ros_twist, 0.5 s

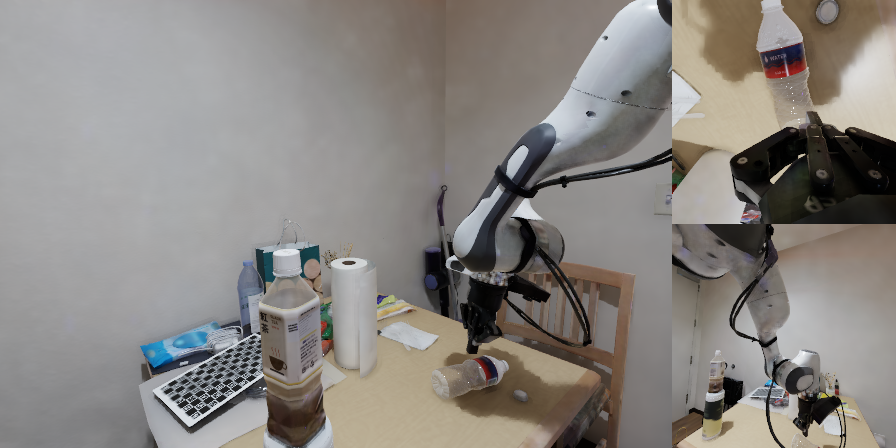R 545 -176 124, 16 6 -98, -86 49 -11, 0. Camera 173 463 515, 80 -59 -14, -60 -80 -4

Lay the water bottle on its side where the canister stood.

twist: {linear: {x: 0.016, y: -0.129, z: -0.012}, angular: {x: 0.15, y: 0.17, z: 0.39}}
gripper: {position: 0.063}
